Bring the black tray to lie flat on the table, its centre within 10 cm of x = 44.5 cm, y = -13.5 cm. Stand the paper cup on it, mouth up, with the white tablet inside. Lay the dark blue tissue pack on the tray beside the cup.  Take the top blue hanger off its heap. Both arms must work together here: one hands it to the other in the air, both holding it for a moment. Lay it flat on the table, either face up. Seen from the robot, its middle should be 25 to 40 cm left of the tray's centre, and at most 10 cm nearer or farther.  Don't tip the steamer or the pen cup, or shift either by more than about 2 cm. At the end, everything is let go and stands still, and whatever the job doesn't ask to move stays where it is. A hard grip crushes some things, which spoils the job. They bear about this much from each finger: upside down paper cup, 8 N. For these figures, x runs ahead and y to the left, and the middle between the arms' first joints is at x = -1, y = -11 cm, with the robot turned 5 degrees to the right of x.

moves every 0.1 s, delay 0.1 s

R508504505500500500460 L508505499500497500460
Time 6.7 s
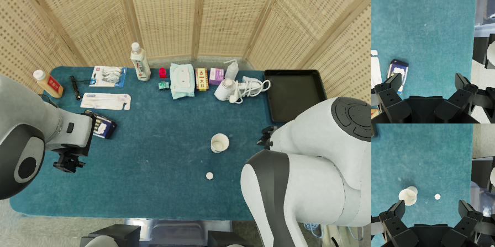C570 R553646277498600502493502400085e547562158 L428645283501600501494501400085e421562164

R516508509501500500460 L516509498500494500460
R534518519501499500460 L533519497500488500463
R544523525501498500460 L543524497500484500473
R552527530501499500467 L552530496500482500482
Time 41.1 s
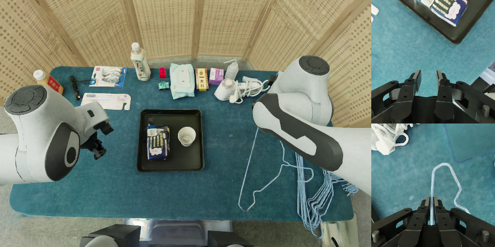C570 R570683325500600500593500463005e572563221 L429665290500600500560499420026e433557179

R432500510500516500495 L511503499502500498500
R432499506499516499495 L518505499503500497500
R432500505499515499495 L519505499504500496500
R431500504500515500495 L522505499504500496500
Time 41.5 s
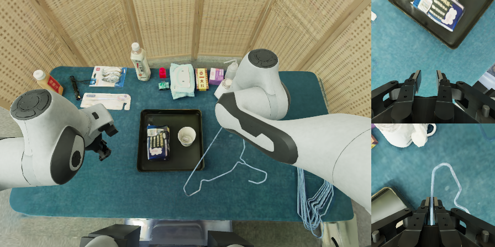C570 R540683329500600500582500443005e565563227 L434666290503600502560500420026e432557179

R432500503500515500495 L522505499504500496500
R435501502500515500495 L520505499503500496500
R436501503499515499495e479509520 L517504500503500496500
R454500503500511499495e482507515 L512503500502500497500
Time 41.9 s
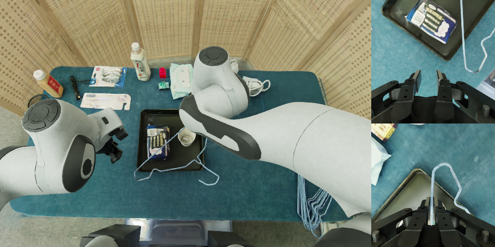C570 R511683330499600500567501426005e559566234 L442668289509599506560500420026e432557177

R469499503499507499495 L510502500502500498500
R491499503500503500495 L505501500
R499501502
hold
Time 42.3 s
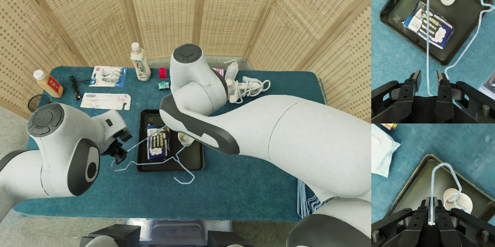C570 R500683331500600500560500420005e555568239 L445669289511599508560500420026e431557177

hold
hold
hold
hold
hold
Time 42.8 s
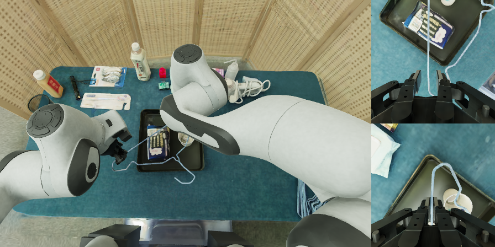C570 R500683331500600500560500420005e555568239 L445669289511599508560500420026e431557177

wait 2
L500515501
L499529501
L500536502
L502530504
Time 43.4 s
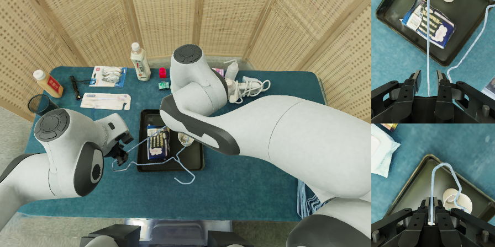C570 R500683331500600500560500420005e555568239 L445677289511599508560500420026e431556181

L504518504
L503515502
L501508501500500500474
L501503501500500500474
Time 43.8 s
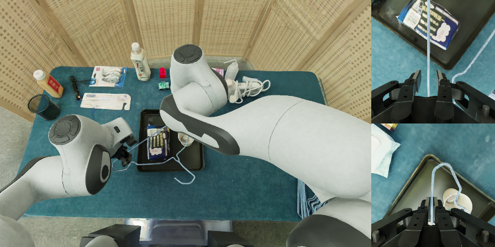C570 R500683331500600500560500420005e555568239 L446684290511599508560500420024e431555190

L502500501500500500478
L501500501500500500487
L501500500500500500495
L501500500500500500495
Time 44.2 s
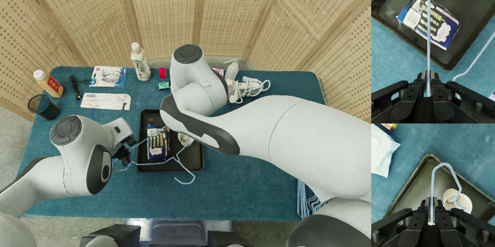C570 R500683331500600500560500420005e555568239 L446685290511599508560500420005e431554191

L501500500500500500495
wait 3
R500500500500500500525
R500499500500500500525
R500500500500500500523
R501500500500500500514
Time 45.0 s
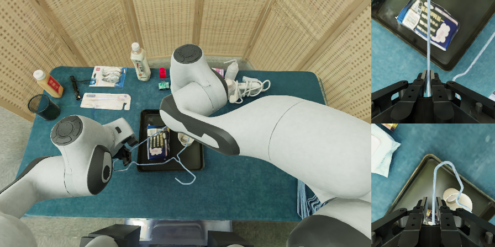C570 R500683331500600500560500420020e555568238 L446685290511599508560500420005e431554191

R503483500500500500506
R503466500
R525458498500500500540
R544466495499500500540
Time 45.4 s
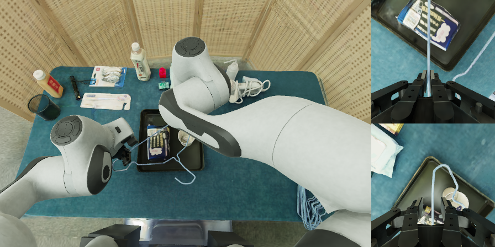C570 R502674331500600501560501420032e554565234 L446685290511599508560500420005e431554191

R564479495499500500540 L486501502
R565482495499500501540 L472502503
R559481493500500500534 L450504505500501500495
R556481493500499500525 L441504506500503500495
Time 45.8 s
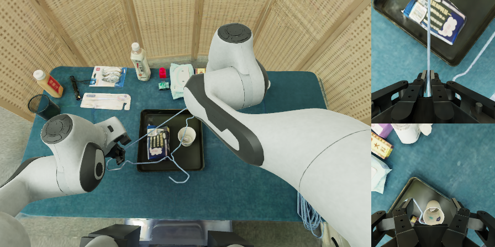C570 R527664330500600500560500420064e552559221 L438685291511599508560500420005e430554193

R541487495500499500517 L435504508
R528492497499500501508 L435504508500502499495
R511497499 L436504508499503499495
R503498499 L435504507
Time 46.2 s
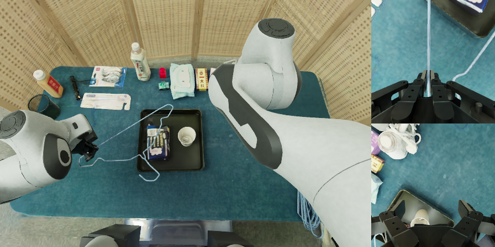C570 R543660328500600500560500420085e549557215 L411687294511599509558500418005e425554200

R498499500 L435503509499502500495
L436504508500503500495
L438509508
L439514507500502500495
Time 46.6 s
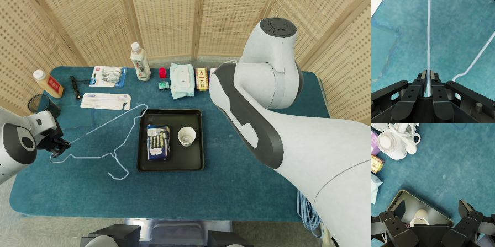C570 R543659328500600500560500420085e549557215 L383689298511599508555500417005e418555211

L456528506
L473538506
L492547504
L498547503
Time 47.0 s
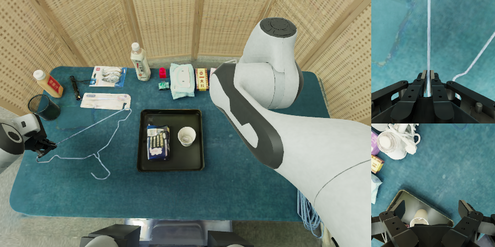C570 R543659328500600500560500420085e549557215 L367702299511599507554500416005e409560226

L501536503
L501526503
L500515503
L501512501
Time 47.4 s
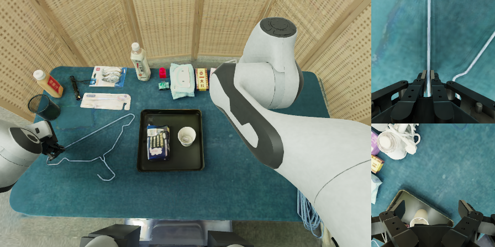C570 R543659328500600500560500420085e549557215 L366716300511599507554500416005e404566238

L501506501
L501501502
L501499502
hold
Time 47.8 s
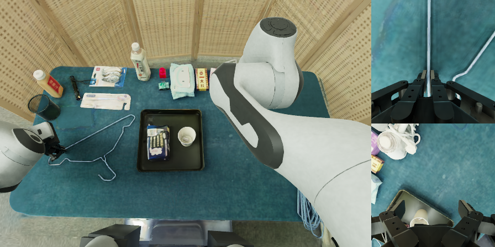C570 R543659328500600500560500420085e549557215 L366719300511599507554500416005e402567240

hold
hold
hold
hold
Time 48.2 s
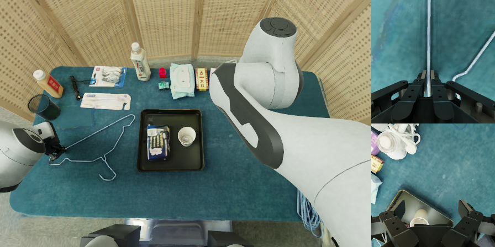C570 R543659328500600500560500420085e549557215 L366719300511599508554500416005e402567240

hold
L500499500500501499521
L500498500500501499521
L499499500500500500520
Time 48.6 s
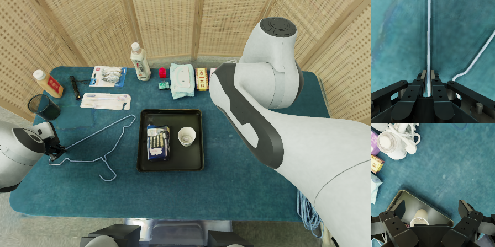C570 R543659328500600500560500420085e549557215 L366719300512599507553500415011e402567240

L500500500500500500511
L501487500
L500473500
L502457497499500500540
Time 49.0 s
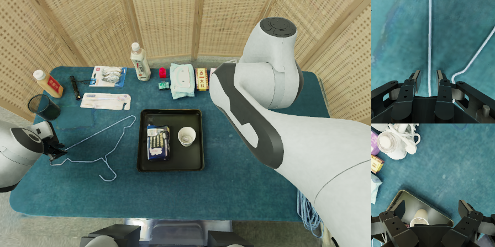C570 R543659328500600500560500420085e549557215 L366716300512599508553500415026e403566237

L504454493499500500540
L507452491499500500540
L509449490499500500540
L508458491499500500538
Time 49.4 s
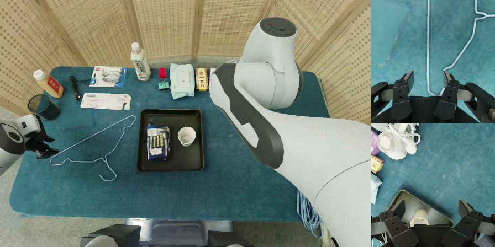C570 R543659328500600500560500420085e549557215 L368697299512599508553500415051e410558223

L505469493499500501530
L502490496499500501521
L500498498499500500512
hold
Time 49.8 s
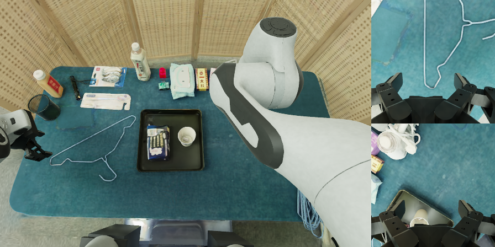C570 R543659328500600500560500420085e549557215 L370686297512599507553500416084e415555212

hold
hold
hold
hold
hold
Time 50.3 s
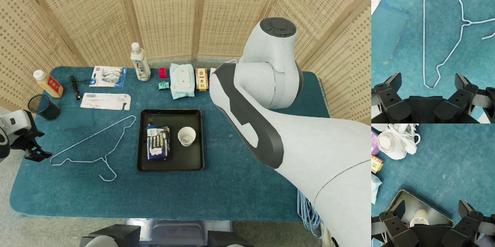C570 R543659328500600500560500420085e549557215 L370686296512599507553499416085e415555212

hold
hold
hold
hold
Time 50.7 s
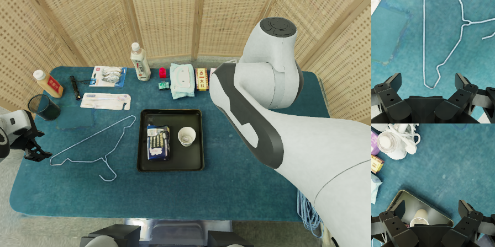C570 R543659328500600500560500420085e549557215 L370686296512599507553499415085e415555212

hold
hold
hold
hold
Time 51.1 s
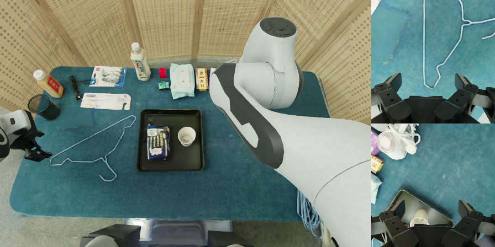C570 R543659328500600500560500420085e549557215 L370686296512599507553499415085e415555212

hold
hold
hold
hold
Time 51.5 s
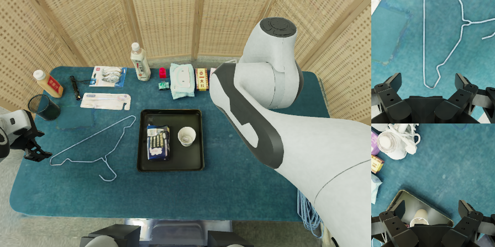C570 R543659328500600500560500420085e549557215 L370686296512599507553499415085e415555212

done
